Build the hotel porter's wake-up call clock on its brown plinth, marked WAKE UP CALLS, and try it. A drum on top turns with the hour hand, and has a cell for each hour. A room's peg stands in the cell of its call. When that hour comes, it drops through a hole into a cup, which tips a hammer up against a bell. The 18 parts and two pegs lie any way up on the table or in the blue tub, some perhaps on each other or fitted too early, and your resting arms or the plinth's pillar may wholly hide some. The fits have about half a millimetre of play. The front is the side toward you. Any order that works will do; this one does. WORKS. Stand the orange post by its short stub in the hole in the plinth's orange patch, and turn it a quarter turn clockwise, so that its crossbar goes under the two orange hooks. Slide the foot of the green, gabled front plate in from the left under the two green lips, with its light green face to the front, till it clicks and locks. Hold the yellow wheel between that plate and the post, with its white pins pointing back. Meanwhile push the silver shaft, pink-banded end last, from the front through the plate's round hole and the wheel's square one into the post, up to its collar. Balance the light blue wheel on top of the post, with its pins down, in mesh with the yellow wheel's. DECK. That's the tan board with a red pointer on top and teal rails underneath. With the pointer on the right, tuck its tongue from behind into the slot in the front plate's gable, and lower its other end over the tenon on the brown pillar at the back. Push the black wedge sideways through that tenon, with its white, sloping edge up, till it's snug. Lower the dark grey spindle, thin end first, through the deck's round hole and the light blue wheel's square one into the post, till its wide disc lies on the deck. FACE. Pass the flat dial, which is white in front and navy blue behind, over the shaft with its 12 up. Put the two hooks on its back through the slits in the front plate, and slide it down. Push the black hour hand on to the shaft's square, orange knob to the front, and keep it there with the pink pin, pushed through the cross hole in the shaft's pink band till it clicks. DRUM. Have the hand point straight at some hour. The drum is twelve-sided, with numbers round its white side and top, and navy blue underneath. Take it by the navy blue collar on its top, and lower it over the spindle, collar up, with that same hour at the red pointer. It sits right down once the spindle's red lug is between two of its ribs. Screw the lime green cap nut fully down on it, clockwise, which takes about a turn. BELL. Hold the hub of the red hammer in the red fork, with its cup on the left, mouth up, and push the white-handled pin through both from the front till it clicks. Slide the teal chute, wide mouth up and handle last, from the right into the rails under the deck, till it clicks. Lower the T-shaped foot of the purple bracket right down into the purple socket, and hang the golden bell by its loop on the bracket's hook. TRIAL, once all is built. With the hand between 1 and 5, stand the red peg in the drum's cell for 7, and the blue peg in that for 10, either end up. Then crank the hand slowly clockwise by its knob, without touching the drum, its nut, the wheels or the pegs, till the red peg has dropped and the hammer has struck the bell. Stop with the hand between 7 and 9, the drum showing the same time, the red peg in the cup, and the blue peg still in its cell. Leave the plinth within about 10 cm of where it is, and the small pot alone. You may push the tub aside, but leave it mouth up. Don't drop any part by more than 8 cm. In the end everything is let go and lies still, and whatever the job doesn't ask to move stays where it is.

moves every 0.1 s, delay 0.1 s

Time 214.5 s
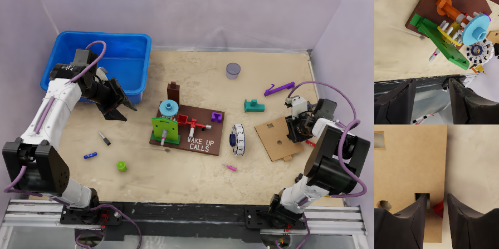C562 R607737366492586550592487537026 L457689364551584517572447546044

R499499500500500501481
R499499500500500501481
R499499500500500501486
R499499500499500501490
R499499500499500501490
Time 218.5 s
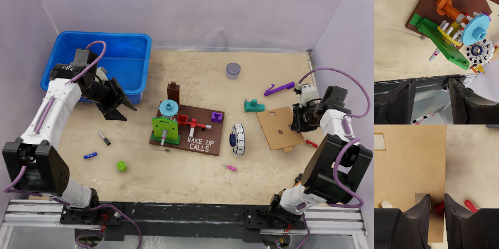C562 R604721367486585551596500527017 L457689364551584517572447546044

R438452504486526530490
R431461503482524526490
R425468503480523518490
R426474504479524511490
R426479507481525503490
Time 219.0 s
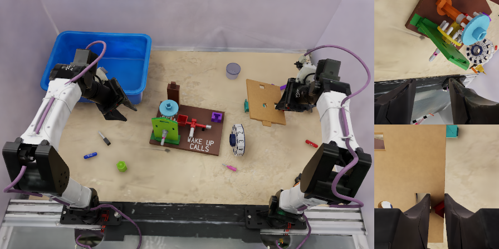C562 R584699374474581552596529502017 L457689364551584517572447546044

R428485510484527498490
R430490511489528494490
R431491512494529492490
R433492514501529491490
R433492516507528491490
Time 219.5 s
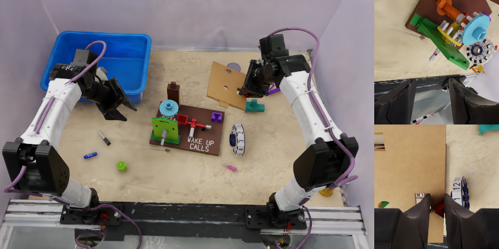C562 R547686380483587547594529481017 L457689364551584517572447546044

R438495515512523490490
R442496515515518488490
R450502513517511484490
R454507513517506481490
R464514510515500477490
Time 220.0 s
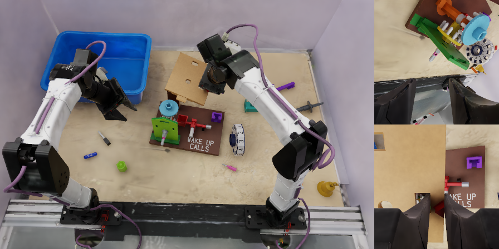C562 R520682382495582557594524474017 L457689364551584517572447546044

R470517509514496475490
R481520508511496479490
R488520507509497483490
R496516509508500489490
R501516509507502492490
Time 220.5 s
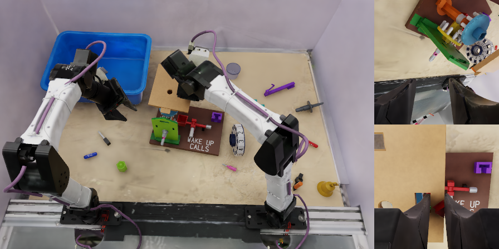C562 R505688381506576565599505485017 L457689364551584517572447546044

R503515508505502493490
R502512507505502493490
R501506507506502495490
R501505507506502495490
R502506507505502495490
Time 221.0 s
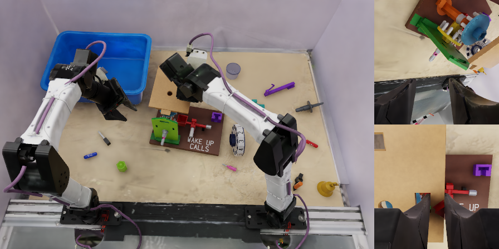C562 R505691382508575565599503485017 L457689364551584517572447546044

R502506506505502494490
R502505505504502495490
R502505504503502496490
R502505504502502497490
R503504503
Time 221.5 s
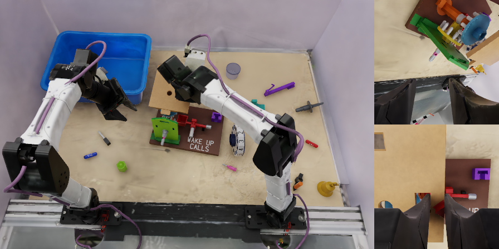C562 R505691383511572568599500484017 L457689364551584517572447546044

R502502501
hold
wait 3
R499502498
R498506497
R497509495499500500490
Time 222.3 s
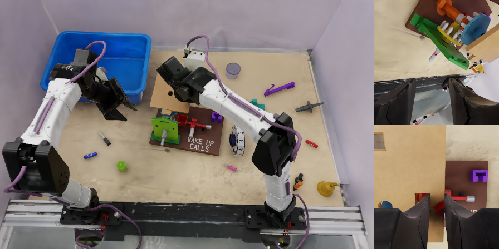C562 R506693383513572569599498483017 L457689364551584517572447546044

R496510493
R495506493
R496503493
R497498496
R499498496
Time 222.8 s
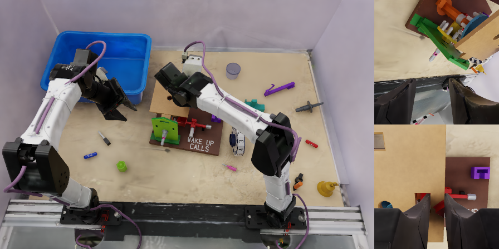C562 R505696381514572568599496484017 L457689364551584517572447546044

R500498496
R500497496
R500497496
R500497496
R501497496
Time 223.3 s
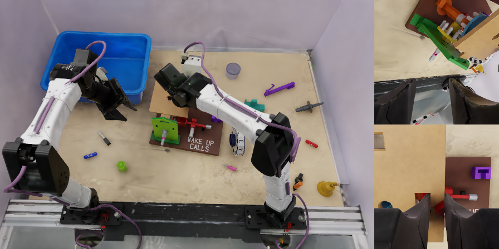C562 R505697381514571569599497484017 L457689364551584517572447546044

R501497496
R501497496
R501497497
R500497497
R500497498
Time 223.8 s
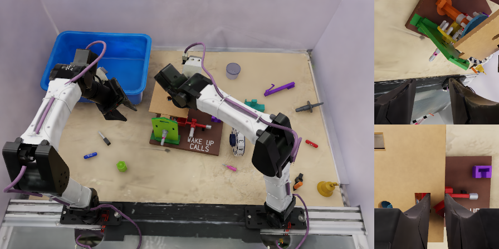C562 R505697381514572568598498483017 L457689364551584517572447546044

R500497498
R500497499
R499497500
hold
hold
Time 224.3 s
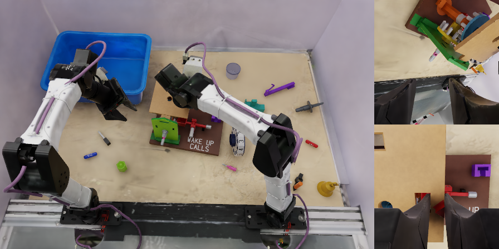C562 R505696380513572568599498483017 L457689364551584517572447546044

hold
R499499499499499501490
R498499498
R498500496
R498500494499500501490
R499502494497500501490
R499504494495500501490
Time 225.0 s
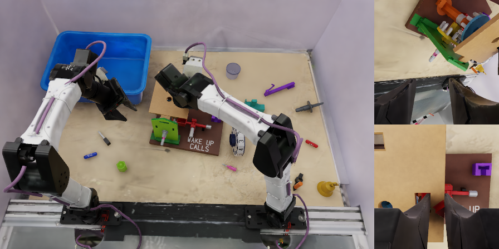C562 R505696379512573567599498484017 L457689364551584517572447546044

R500504497496500501490
R501502500
R501501502
R501500503
R502500503
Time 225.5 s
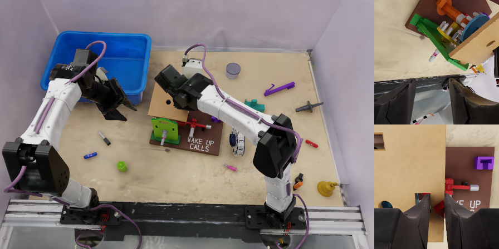C562 R504697377511575565599499484017 L457689364551584517572447546044

R501500503
R501500503
R500500502
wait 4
R499501502
R499501502
R499501502
R499501502
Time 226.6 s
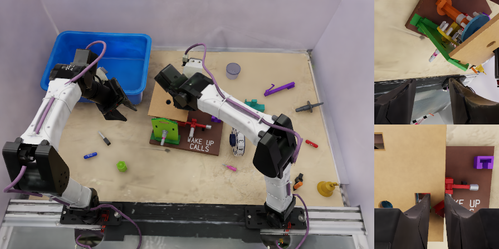C562 R504697377511576564599499484017 L457689364551584517572447546044

R499501502
R499501501
R500501502499500500490
R500502503
R500503502497500500490
R500504500495500501490
R500505498494500501490
R500506497492499501490
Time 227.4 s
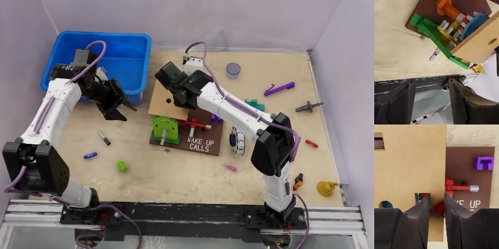C562 R504697379511577563599499484017 L457689364551584517572447546044

R500507496492499501490
R500507496492500501490
R500507496492500502490
R500507496491500502490
R500508496491500502490
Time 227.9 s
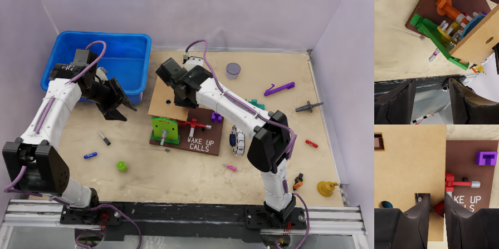C562 R504699378510582557599499485017 L457689364551584517572447546044

R500507497491500501490
R500507497493500501490
R500508497493500501490
R500508497495500501490
R500507497496500501490
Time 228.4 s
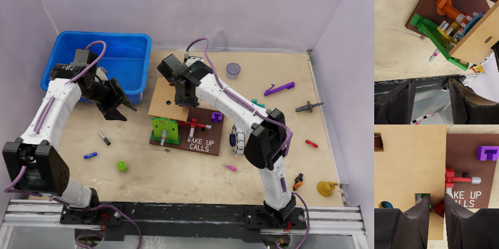C562 R504700378508586550599499485017 L457689364551584517572447546044

R500506497
R500506498
R500506498
R500506498
R500505498
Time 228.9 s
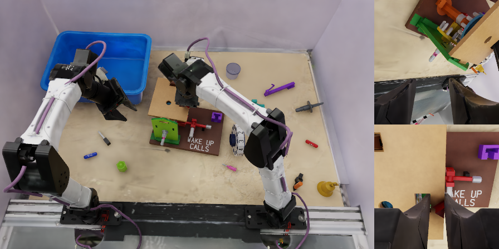C562 R504700378507587548599500485017 L457689364551584517572447546044

R500505498
R500505498
R500504498
R500504498
R500504498
R500504498
R500504498
R501504499
R501503499
R502503500
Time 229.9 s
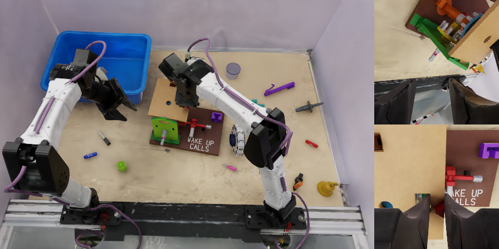C562 R504701378507588547599501484017 L457689364551584517572447546044

R502502500
R502502501
R502501501
R502500501
R502500501
R502500501
R502500500
R502500501
R502500500
R502500500499500498490
R501500500498500498490
R501500499497500498490
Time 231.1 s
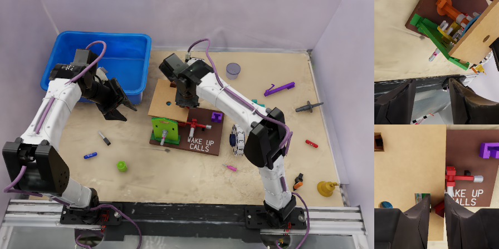C562 R504702378507588546599501484017 L457689364551584517572447546044

R500500499497500498490
R500500499497500499490
hold
hold
hold
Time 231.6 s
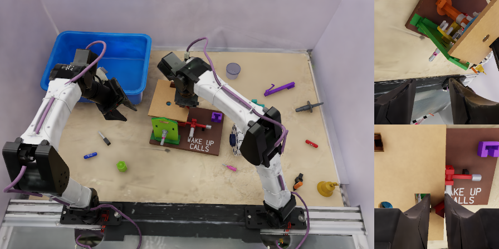C562 R504701378509589544599498484017 L457689364551584517572447546044

hold
hold
hold
hold
hold
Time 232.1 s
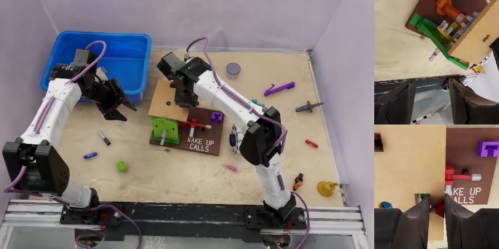C562 R504701378509589544599498484017 L457689364551584517572447546044

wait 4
R499500498500500500514 L493503501506506502500
R499500498500500500510 L486506503512511504500
R500500498499500500509 L474515503522522508500
R502496499 L466522503530531510500
R502491498 L463528502537541513500
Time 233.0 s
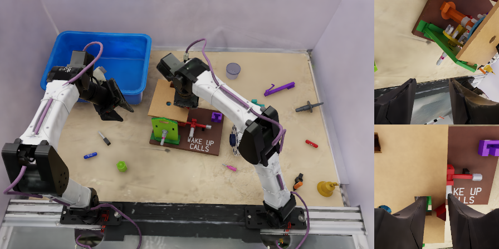C562 R504703378510590543599497484027 L454691364551584519575446538044

R500488496 L464531504542548515500
R500485496 L469532504544550516500
R500482497 L472531505544550517500
R500483498 L476527506542546517500
R500484498 L478523508540543518500
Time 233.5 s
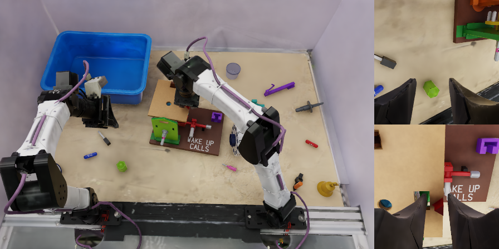C562 R504700377509590542599497484027 L439706359549582529587457474044

R500485498501499500500 L481523508536538517500
R500487498 L482523507532535517500
R503485501501498499500 L485525506526530514500
R505484503501497499500 L487525505522526513500
R512482506502494498500 L493524504516519508500
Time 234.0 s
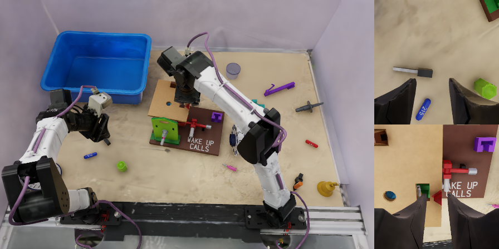C562 R505696377509590542599498484027 L431718357547580536573487433044

R518480508502492497500 L497523503511513504500
R529480509500488494500 L501519502506508501500
R538476510499486492500 L503516500503505499500
R548477511497480489500 L504510500502504498500
R555481511495475485500 L504506500502503498500
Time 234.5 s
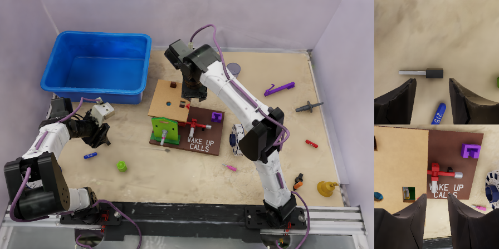C562 R512693379510591540599492493027 L428726356547580538565498424044

R569491513490466481500 L504504500501503497500
R580496516487459478500 L505504499501502497500
R591504518483452477500 L505504498500502497500
R596508520481447478500 L505504498501502497500
R595510521481443481500 L504503498500502497500
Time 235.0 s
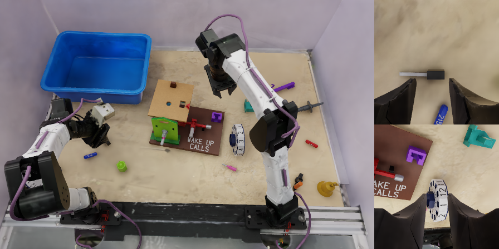C562 R540696386518595526591474531027 L428726357547579539564499423044

R592511524482441485500 L503503498
R589512525485441489500
R588512526486441492500
R584513525489443495500
R580513525492445497500
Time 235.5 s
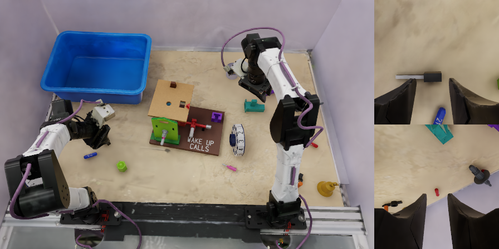C562 R574707389522597507559481579027 L429727356550578538563497422044

R571514523495449497500
R564513523497452497500
R555512522500458497500
R549512521501462497500
R542513517500469496500
